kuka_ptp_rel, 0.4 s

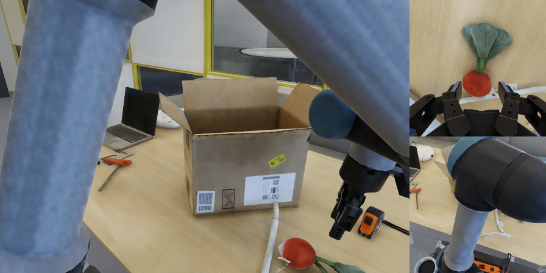R joints -205 -69 105 -119 -83 47, 559 -75 152, -6 17 -98, -95 -31 0, 55. Camera 42 -190 538, 66 64 -39, 69 -72 0

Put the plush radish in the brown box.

PTP_REL {A1 -0.03, A2 0.65, A3 0.50, A4 -1.34, A5 -0.06, A6 0.15}
